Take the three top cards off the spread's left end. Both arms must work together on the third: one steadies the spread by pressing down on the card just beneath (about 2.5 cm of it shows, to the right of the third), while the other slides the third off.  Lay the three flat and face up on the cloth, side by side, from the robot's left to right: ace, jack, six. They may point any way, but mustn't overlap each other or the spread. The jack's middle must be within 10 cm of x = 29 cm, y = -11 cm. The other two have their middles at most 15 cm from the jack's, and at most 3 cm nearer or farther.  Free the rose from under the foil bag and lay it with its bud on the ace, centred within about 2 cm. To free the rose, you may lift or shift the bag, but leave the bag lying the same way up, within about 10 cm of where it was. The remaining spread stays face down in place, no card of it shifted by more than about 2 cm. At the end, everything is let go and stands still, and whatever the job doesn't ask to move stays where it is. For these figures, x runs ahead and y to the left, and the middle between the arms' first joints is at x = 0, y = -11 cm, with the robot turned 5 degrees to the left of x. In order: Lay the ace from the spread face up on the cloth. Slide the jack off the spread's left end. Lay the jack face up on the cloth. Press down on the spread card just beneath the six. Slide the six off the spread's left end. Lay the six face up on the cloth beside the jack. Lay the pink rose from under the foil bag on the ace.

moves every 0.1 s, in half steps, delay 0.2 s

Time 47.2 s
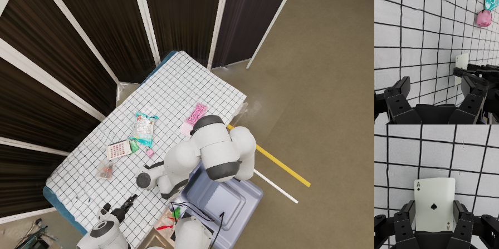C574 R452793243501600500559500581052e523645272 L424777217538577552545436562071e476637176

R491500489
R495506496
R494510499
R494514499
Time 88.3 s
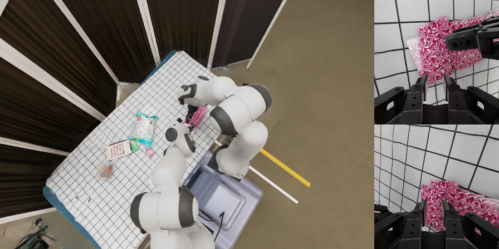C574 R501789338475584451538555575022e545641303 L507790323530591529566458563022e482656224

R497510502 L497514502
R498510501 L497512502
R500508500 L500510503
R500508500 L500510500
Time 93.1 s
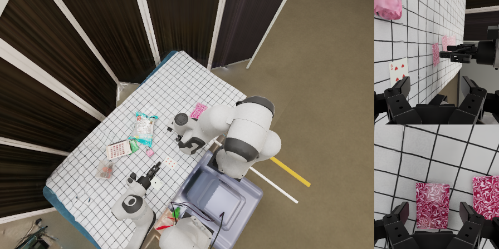C574 R492791316499600500545500590071e549635285 L460770266553543573526410534071e442670134

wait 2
Le503482518
Le512460536
Le517444552
L501498504e521444554
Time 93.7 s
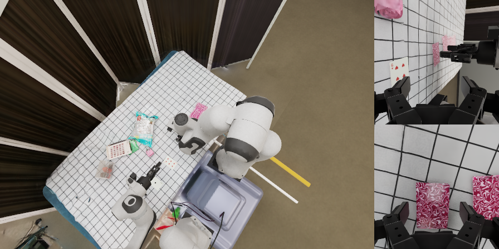C574 R493790315499600500545500589071e550635285 L460771265553543573526410534071e443668135

Le523450553
Le529446558
Le538440569
L499496506e540440575
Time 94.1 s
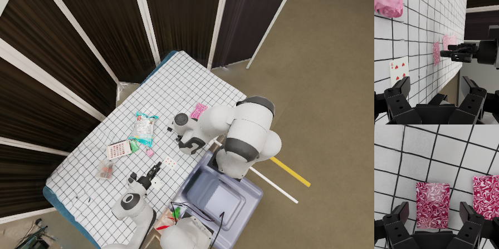C574 R493790315499600500545500589071e550635285 L460771265554543573526410535071e446660144

L498496504e543444576
L496496501e544450574
L494496502e548452576
L498496507e549456581
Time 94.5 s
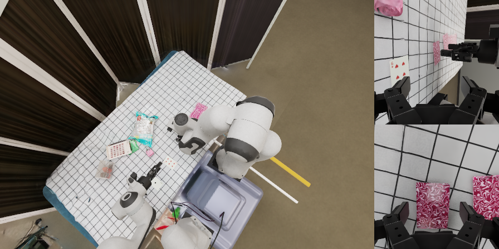C574 R493790315499600500545500589071e550635285 L460771265554543572526410535071e452651154

L498496507e553460583
L495494504e556464580
L494494502e558468579
L495494504e558474579
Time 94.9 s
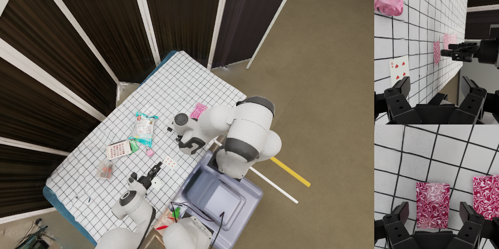C574 R493790315499600500545500589071e550635285 L461771265554543572526410535071e459645166

L495492506e557478577
L493488508
L492486506
L492490503
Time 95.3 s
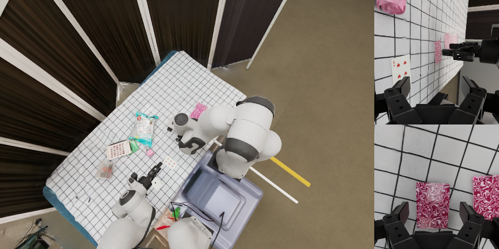C574 R493790315499600500545500589071e550635285 L461772265554544572525410536071e465641177

L497492502
L501494504
L504496505
hold
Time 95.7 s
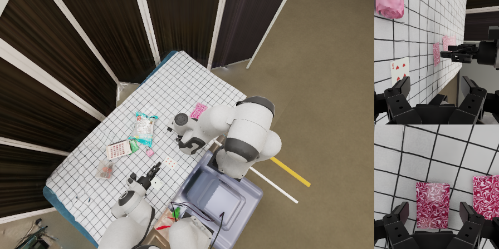C574 R493790315499600500545500589071e550635285 L460771265553543573525410535071e467640178

hold
hold
hold
hold
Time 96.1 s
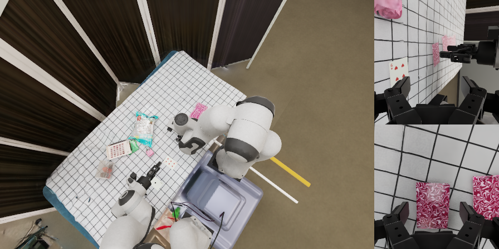C574 R493790315499600500545500589071e550635285 L460770266553543573526410534071e469640179

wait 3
R498512501
R497522500500502500500
R496528501
R493522500
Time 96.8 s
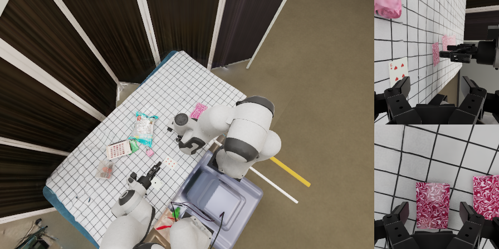C574 R493791315499600500545500589071e549635285 L460770266553543573526410534071e469640180

R494516502
R496514501500502500500
R497514500
R496512501
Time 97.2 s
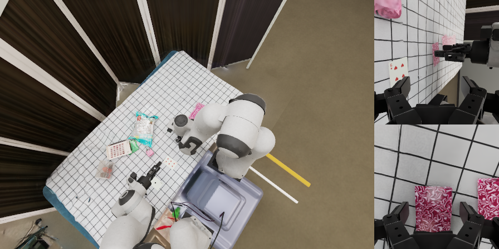C574 R492795315500600500545500589071e544637288 L460770266553543573526410534071e469640180

R496512501
R497510502
R498506501
R498502501500500500472
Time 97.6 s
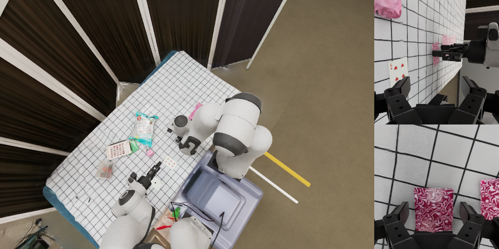C574 R492797315500600500546500589071e541638290 L460770266553543573526410534071e469640180

R498502501500500500472
R498502501500500500475
R498502501500500500484
R499504498500500500491
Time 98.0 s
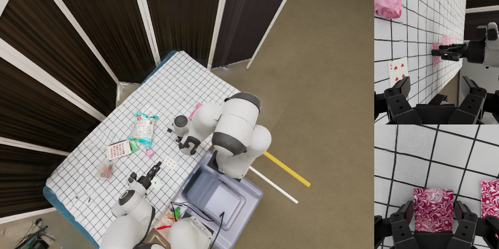C574 R492798315499600500546500589055e541639290 L460770266553543573526410534071e469640180

R499504498500500500491
R500504500500500500491
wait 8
R499480498497500500490 L500498500505500496500
R498456497 L501496502508500494500
R491446489483502498490 L501496502510500493500
R489456479470504498490 L501496502506500495500
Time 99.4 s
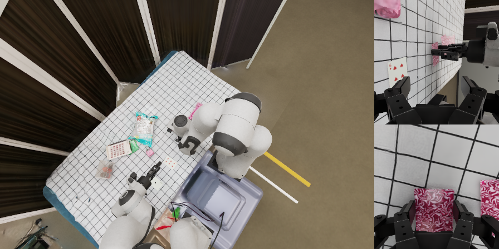C574 R492797315500600500546500589052e541638290 L460770266554542573526409534071e468640179

R479472473460506498490 L502494503506500495500
R476472478462506499490 L502492503508500494500
R479472479461506502490 L501494502510500493500
R477472477461506505490 L500494500508500494500
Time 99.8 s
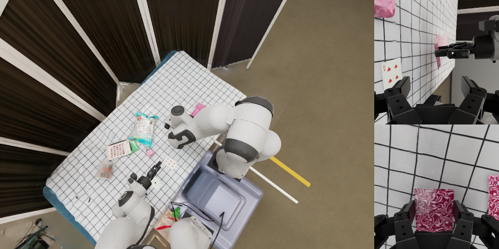C574 R489788311501598482549515586052e549636285 L461770267555536575522407529071e464642178

R475472474463508508490 L503494500508502494500
R472472473466510511490 L501492502509502496500
R472472471468510517490 L501494502509500496500
R472472471467512520490 L500496500508500494500
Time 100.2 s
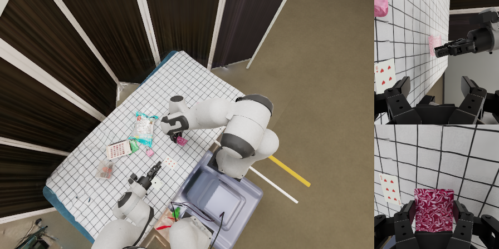C574 R484782306497588454553541574052e548636288 L461768267557528577517404523071e459644176

R471472472470512523490 L503494500508502494500
R472474473472510526490 L501494502508502494500
R471476472473510528490 L501494502506500495500
R472478473476512528490 L503494500506500495500
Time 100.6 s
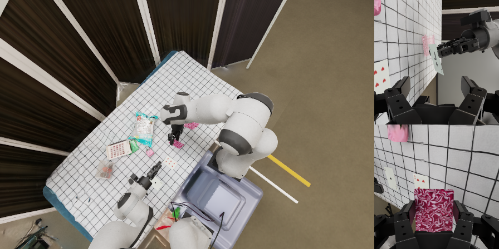C574 R479776299481574436551563558052e547637290 L462768268558522579513402517071e454647174

R472480473478512530490 L503494500508500494500
R474480472476510531490 L501494502510500493500
R474482472476508531490 L501494502509500496500
R473484478477508533490 L501492502509502496500
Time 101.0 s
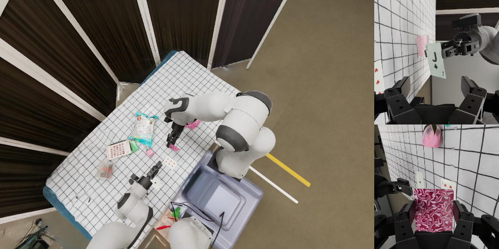C574 R474771293462556426541581541052e546638293 L462767269558516580509401513071e451649172

R472484476477508533490 L501492502508502494500
R472484476476508531490 L500494500508500494500
R473488478477506525490 L500496500506500495500
R475490481481504522490 L503494500506502495500
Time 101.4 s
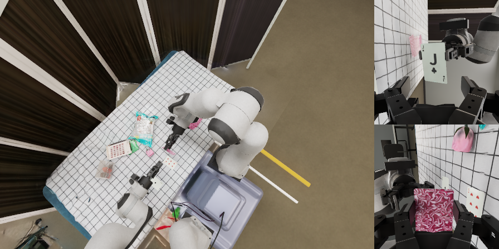C574 R469768287448533421523594524052e540641299 L463766269559509580505400507071e447653171

R479492486486504518490 L501494502505502496500
R488494494491504512490
R490494497492502509490 L502496499503500500500
R486492495492502509490 L502496499504500499500
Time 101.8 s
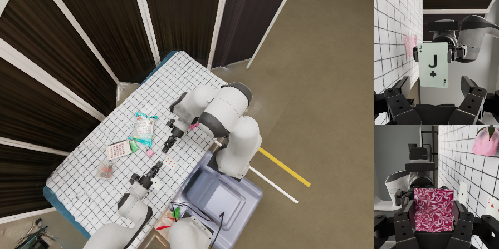C574 R465767283444516419511599512052e534645305 L463765270559504581503400503071e444655169

R484494492490502513490 L502496499
R487496490490504513490 L500496500505500496500
R487494493489504511490 L500494500
R490494497493502508490
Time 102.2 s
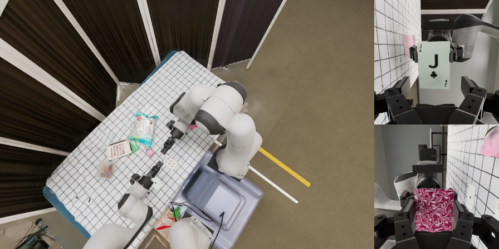C574 R463766281442506419504600504052e530649308 L463765270559502581502400502071e443656169

R493496500
R495496504
R497496502
R497496502
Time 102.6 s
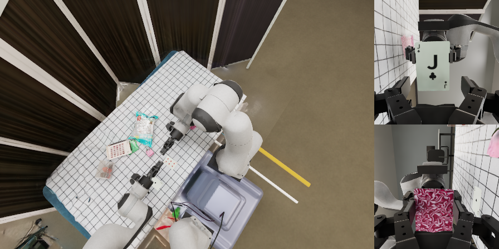C574 R462766281441500419501600500052e528651311 L463765270559501581501400500071e443657169

R497496502
hold
hold
hold
L506502511
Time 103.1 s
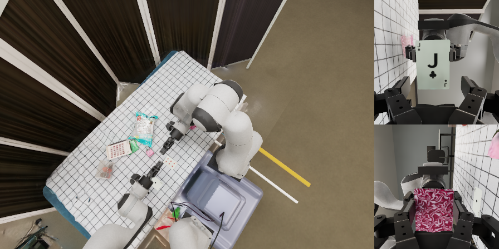C574 R462765281441500419500600500052e528651311 L463764270559501581501400500071e442657169

L512504519
L514508525
L510508520
L507504515
L505504514
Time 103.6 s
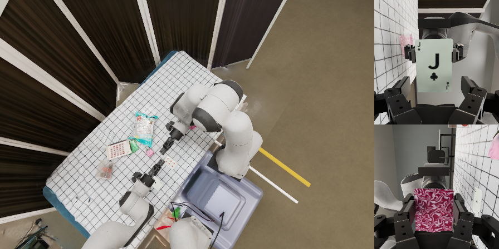C574 R462765281441500419500600500052e528651311 L465765272559500580501400500071e441658170

L505504514
L507504512
L504502512
L503502508500500500473
